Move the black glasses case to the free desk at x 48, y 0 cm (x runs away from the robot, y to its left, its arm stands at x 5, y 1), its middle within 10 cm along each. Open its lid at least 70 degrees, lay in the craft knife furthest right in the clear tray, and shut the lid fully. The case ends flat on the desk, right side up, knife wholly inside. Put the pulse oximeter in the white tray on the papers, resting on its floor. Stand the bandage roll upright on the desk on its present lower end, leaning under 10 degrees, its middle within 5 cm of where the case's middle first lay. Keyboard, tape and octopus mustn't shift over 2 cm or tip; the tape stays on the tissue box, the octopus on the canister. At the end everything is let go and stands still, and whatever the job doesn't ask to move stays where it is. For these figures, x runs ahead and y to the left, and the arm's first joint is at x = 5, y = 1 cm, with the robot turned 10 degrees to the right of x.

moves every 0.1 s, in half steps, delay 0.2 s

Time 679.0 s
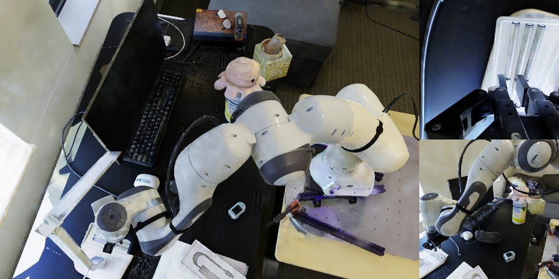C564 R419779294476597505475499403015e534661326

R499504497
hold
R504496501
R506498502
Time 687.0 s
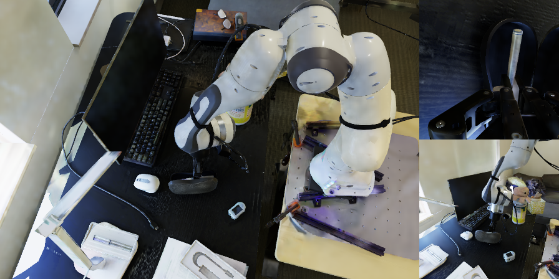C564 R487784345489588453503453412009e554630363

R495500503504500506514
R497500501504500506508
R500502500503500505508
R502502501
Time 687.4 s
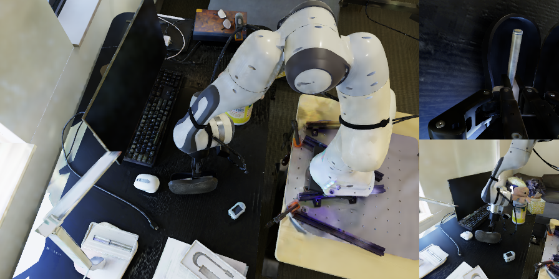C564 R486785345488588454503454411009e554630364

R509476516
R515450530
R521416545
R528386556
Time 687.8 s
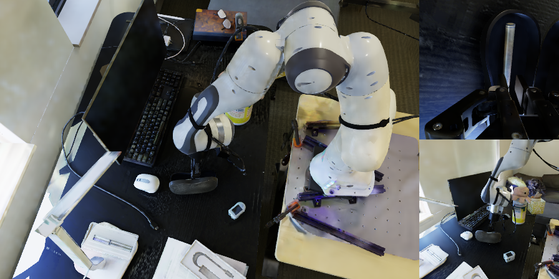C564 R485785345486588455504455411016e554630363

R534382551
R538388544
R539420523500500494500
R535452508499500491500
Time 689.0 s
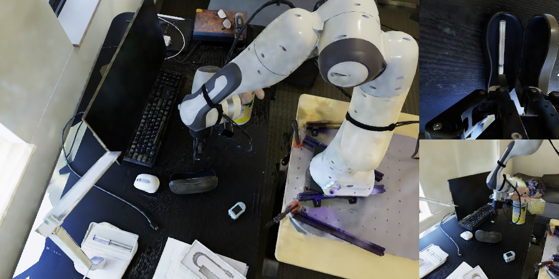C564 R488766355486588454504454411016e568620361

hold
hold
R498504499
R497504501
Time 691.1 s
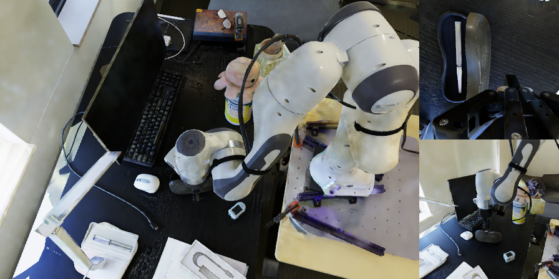C564 R489762325500600498513498401000e572617344

R477562505
R478540501
R476516515
R474500534
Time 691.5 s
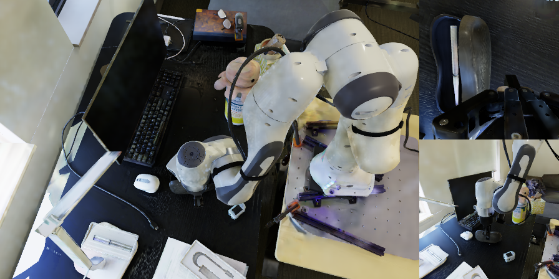C564 R489771326501600500512500401000e566620344

R474494553
R475494563
R477502568
R480508567
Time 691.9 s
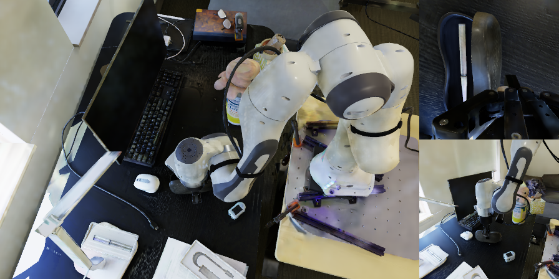C564 R488772330501600501511500401000e564621345

R482522559
R482534553
R484544537
R483548526
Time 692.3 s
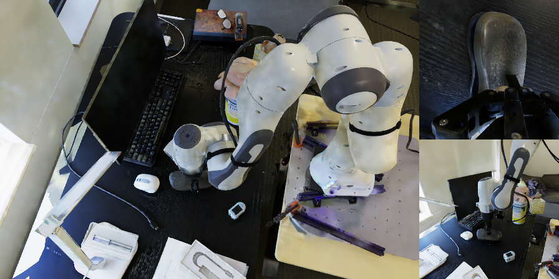C564 R486773340501600501510501401000e563622348

R483538513
R482526504
R500500500500500500500
hold
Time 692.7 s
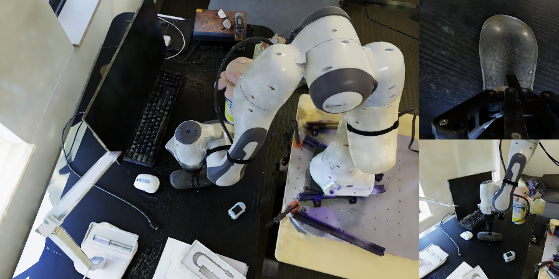C564 R486778345501600501510501401000e560624350

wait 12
R506472496500498500500
R509444492501496498500
R550438458503478492518
R587438422504460487518
R623456391506444483534
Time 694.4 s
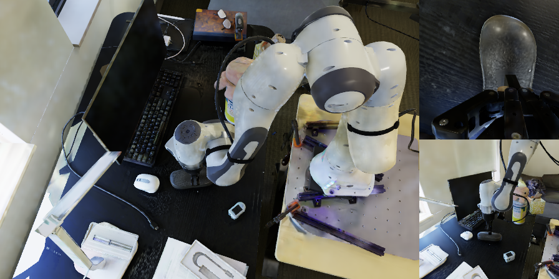C564 R487777345501600501510501401000e560623349

R642474378508436482524
R643488385508434482531
R638494396508436482523
R609496420505446485521
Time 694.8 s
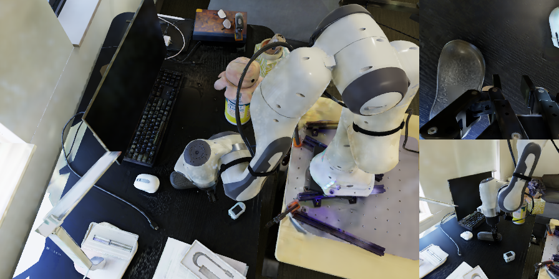C564 R503771328510599505536501407034e570618344

R581494440504456489512
R544490470502472494505
R518488491501484498500
R503488503500490500500
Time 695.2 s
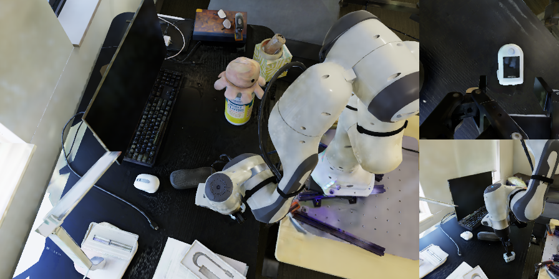C564 R520772314516598512558500419060e575616339

R498488506500494500500
R496488505
R496488505
R496490505
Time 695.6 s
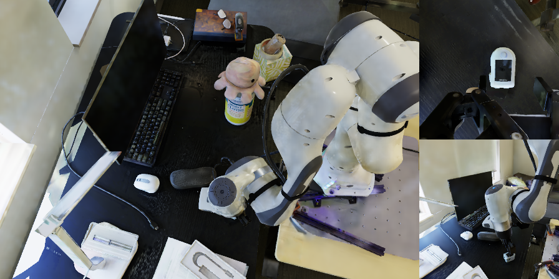C564 R522772313517598512561499421060e576616339

R497492503
R500496500
hold
hold
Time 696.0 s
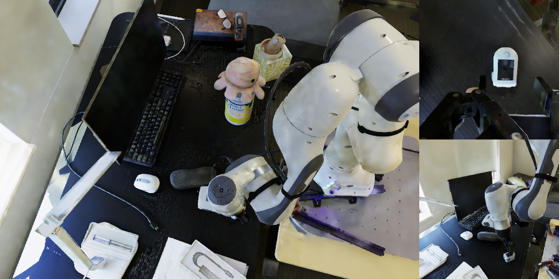C564 R521771314516598513562500422060e577615339

hold
hold
hold
hold
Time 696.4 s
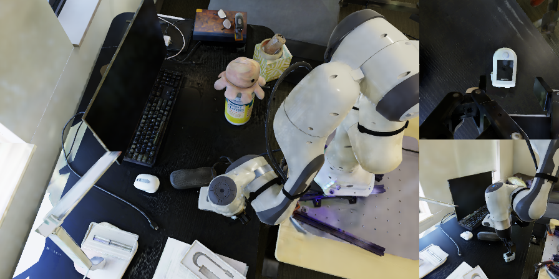C564 R522771314516598513563500422060e577615339

R504530501
R507558504
R508582507
R509600505
R508594503
R504582499
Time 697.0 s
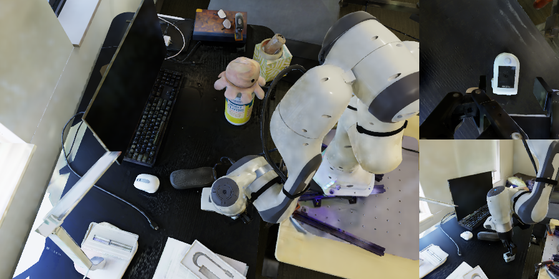C564 R523774315516598514564500423060e575616339

R500556494
R492536491
R487520489
R483514488
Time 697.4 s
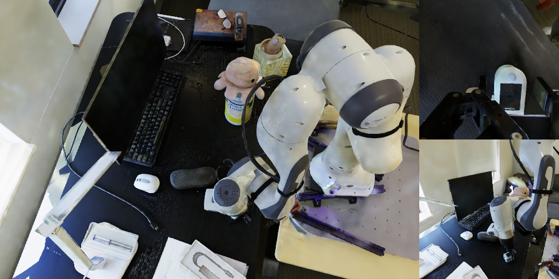C564 R526785317518598513564499423060e565621339

R485512489501502504460
R486512491501502504460
R490512492501502503460
R494512494500502500460
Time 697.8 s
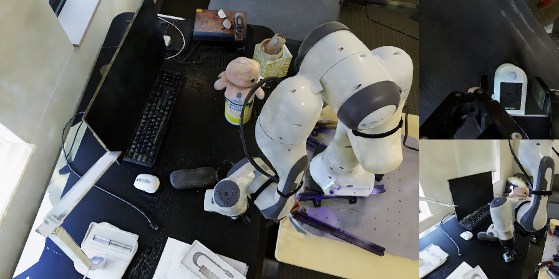C564 R525786316517598513563500423052e564622339

R495508496500502500462
R498508499500502500464
R500508500500500500464
R500508500499500497464
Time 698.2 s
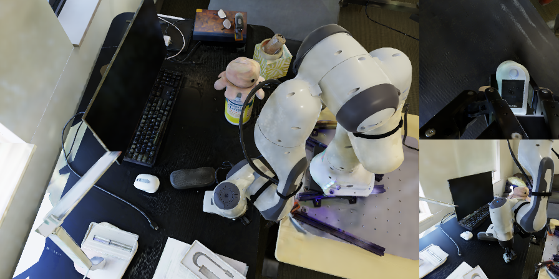C564 R524786316516598513563501422036e563622338

R500480500
R500452500
R502432501
R505412504
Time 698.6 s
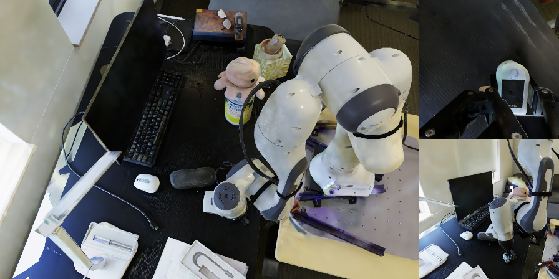C564 R524786315516598513562501422036e564622338

R508422507
R511440510
R519460513
R523476514
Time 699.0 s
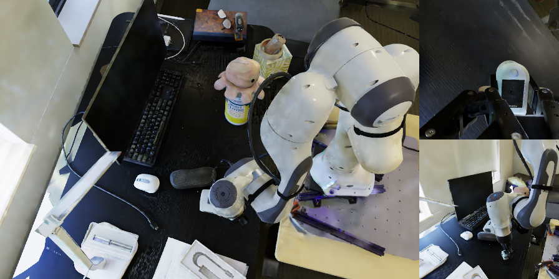C564 R522780314516598512562500421036e568619339

R525482513
R523482512
R518482510
R512484508
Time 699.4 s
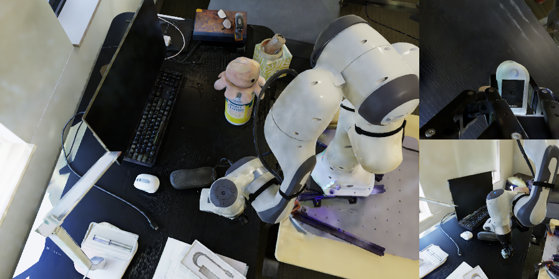C564 R522777314516598513562500422036e571618339

R505488504
R502494501
hold
R499504497
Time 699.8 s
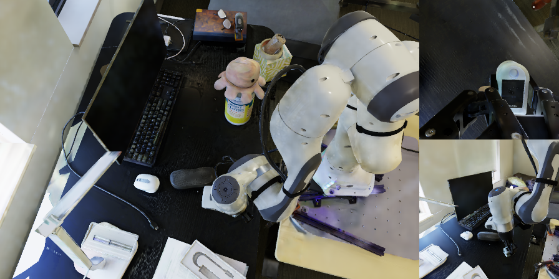C564 R524775316517598513563500422036e574616339

R499506497
R499506497
R499506497
R499506497
R499506497
R499504497
R497504497
R496504499
R494502498
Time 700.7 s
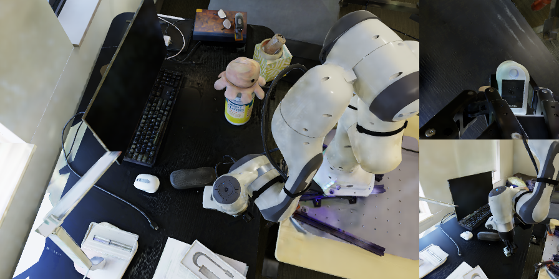C564 R525775316517598513563500422036e575616339

R494500498
R492500497
R494500498
R496500499
hold
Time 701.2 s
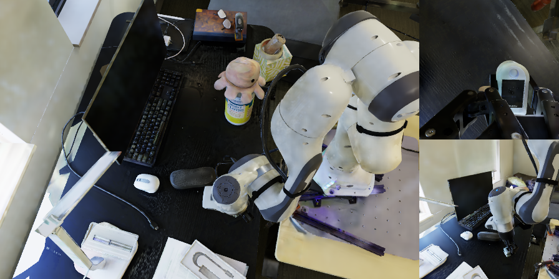C564 R525775316517598513563499422036e575616339

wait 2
R490498478501518503490
R481494456501536503490
R471488423500558500490
R466486400501572498490
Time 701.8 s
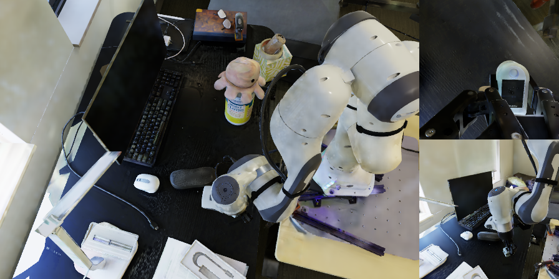C564 R524775315517598512559500420036e574617339

R464484387501580496490
R463484382501582496490
R463486382501584496490
R463486384502586494490
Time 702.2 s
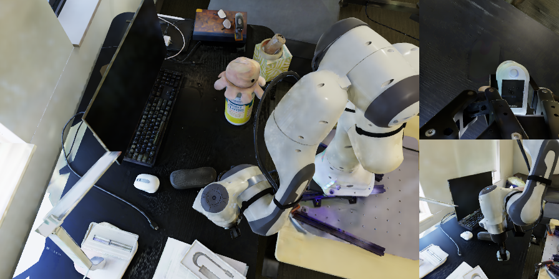C564 R518773304518598506533500406036e572618337

R462486386502586494490
R462486386502586494490
R464494387502586494490
R463502389502586494490
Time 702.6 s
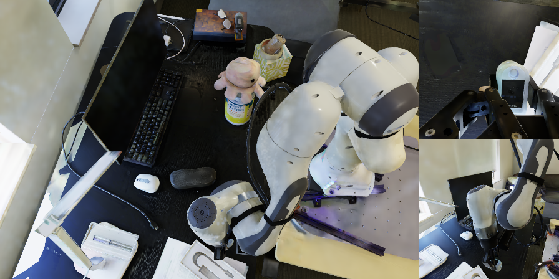C564 R512770287518598497490499401036e568620334

R473530417502566494490
R479554442502546494490
R487570468501528496490
R491574484501516498490
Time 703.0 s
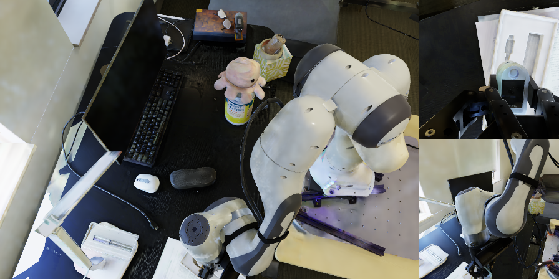C564 R506770270517598489449499414036e563625329

R494562492501508498490
R496550492
R496528492
R496512492
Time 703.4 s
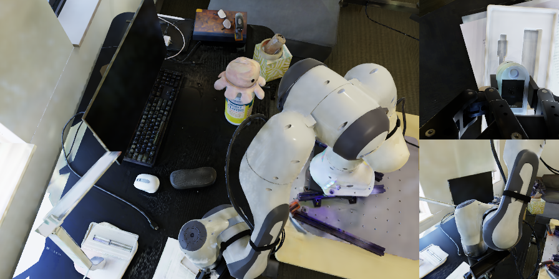C564 R505780268517598488442500419036e557630326

R498506493
R500506494
R501506496
R501506496
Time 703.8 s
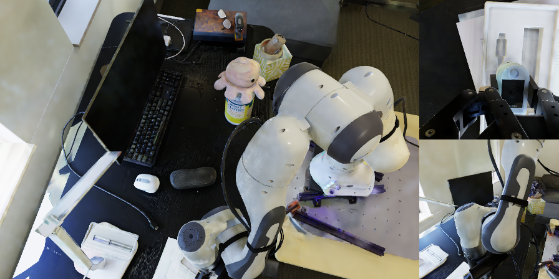C564 R504782267518598487441500419036e555632325

R501506498
R503506499
R502506501
R502504501
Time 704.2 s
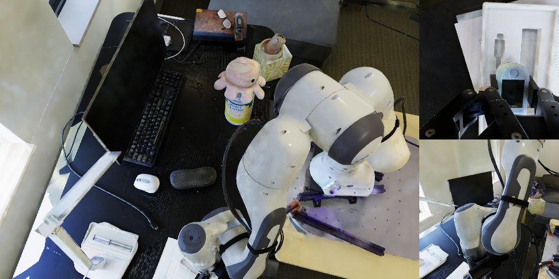C564 R504782267517598488441500419036e555632324

R502504501
R502504501
R502504501
R502504501
R502504501
R502504501500500500519
R502504501500500500519
R502504501500500500519
R502500501500500500512
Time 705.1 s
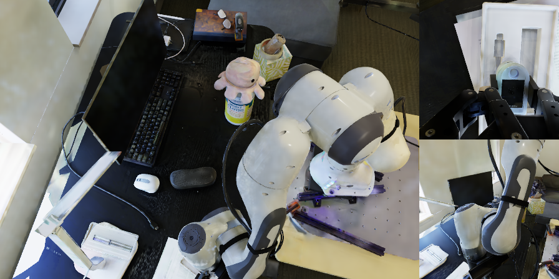C564 R504782267517598488441500419036e555632324

R492462506
R484426509
R480382535
R481346563
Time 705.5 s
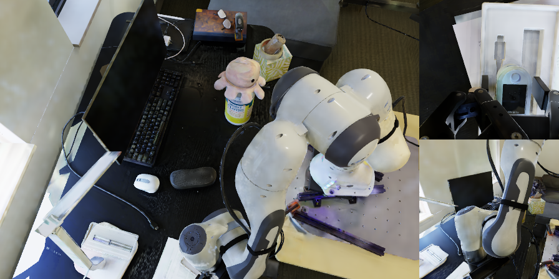C564 R504783266517598487441500419055e555632324

R483326596503496499500
R491320615
R501326629500494500500
R510336634498494499500
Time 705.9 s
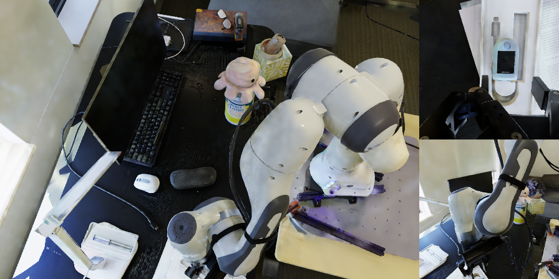C564 R497766273516598488440500420055e562625330

R518346637498494499505
R520352637499492497505
R529362642498490499507
R534370646498490499500
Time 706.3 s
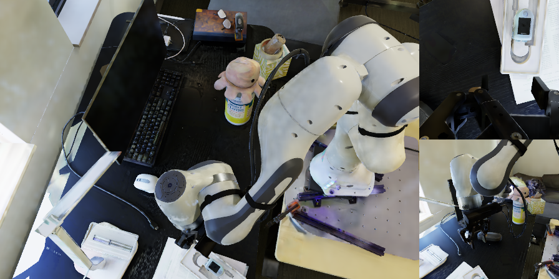C564 R493746289515598489441500419055e575616337

R544384654497488501500
R553396659497486501500
R561408666499484504500
R567416668501484504500
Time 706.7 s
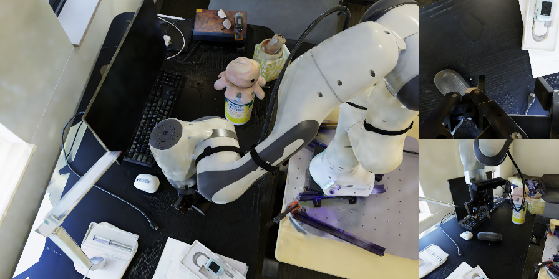C564 R492727310514598490444500417062e588612343

R572426669501482504500
R577432669501480504500
R579440668501480504505
R582446666501480504505
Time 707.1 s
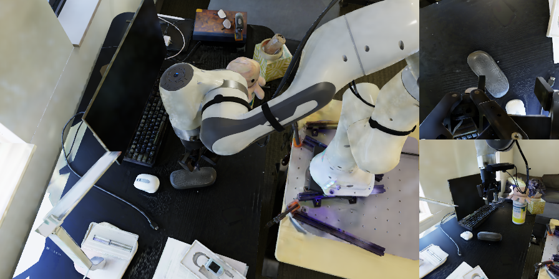C564 R496714338512599491449498414062e602610347

R585452663501480504505
R585458661501478504500
R588462660501478504500
R587466657501478504500
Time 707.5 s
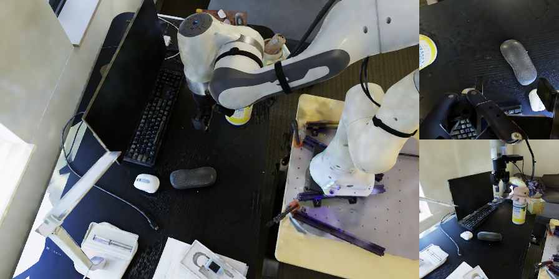C564 R502707361510599492454498411067e611610349

R589470656500476506500
R588472654500476506500
R589476652500476506500
R587478651500474506500
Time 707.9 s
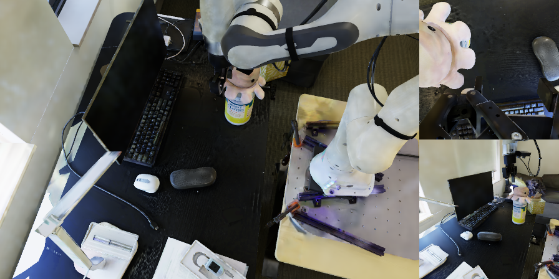C564 R513701391507600494463497407068e618610350

R584484652502474507500
R582488654501472509500
R582500654501472509505
R581510656503470509505
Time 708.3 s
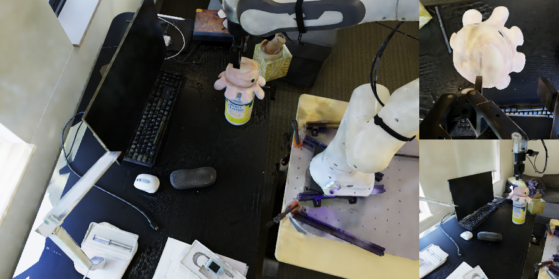C564 R525700415504600495472497404068e621611352

R584526652503470509500
R587538649503468509500
R594558637503466509500
R597574625503466509500
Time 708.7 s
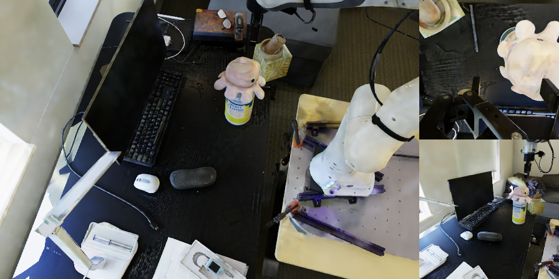C564 R538702439498600497483497401074e620611355

R597590608503466511500
R596602597501466515500
R592608585501466515500
R590610578501466515500
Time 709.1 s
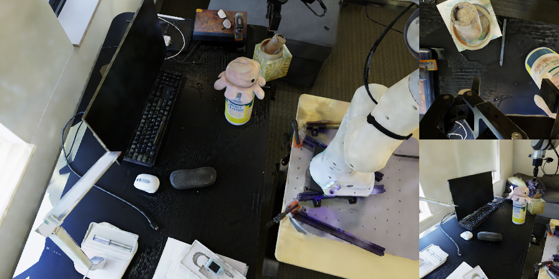C564 R554713459494600499498499400074e615611360

R572592564501472511500
R554574552502476507500
R527544534503482503500
R508522521501488503500
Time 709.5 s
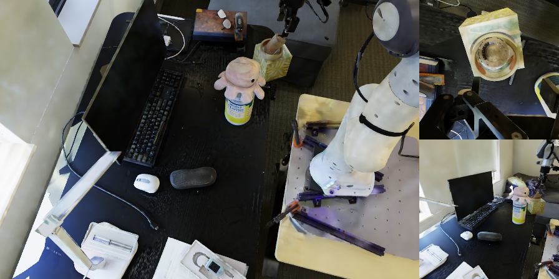C564 R568727470487599498512499401074e604612366

R498506512501492504500
R494498504500496506500
R496496501500496506500
R495496496499496508500
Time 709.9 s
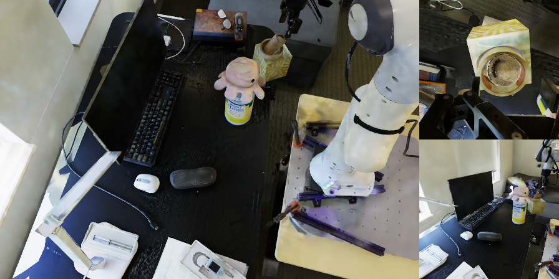C564 R571732474489599498516500401074e596613369

R497496497500498506500
R499498496
R499498496
R497498495
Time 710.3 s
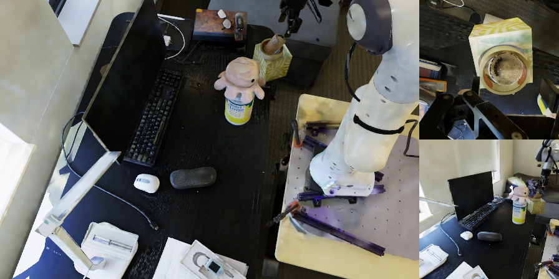C564 R570732474488599498518500402074e596613370

R496498494
R496498494
R496500492
R498502493
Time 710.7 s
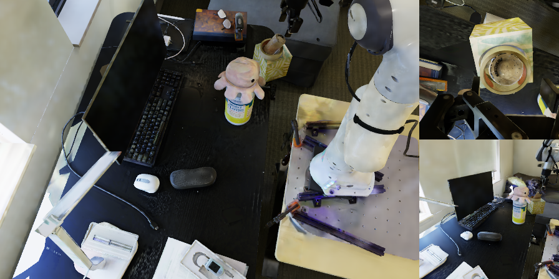C564 R571731474487599498518501402074e596613370

R500504494
R501504496
hold
hold
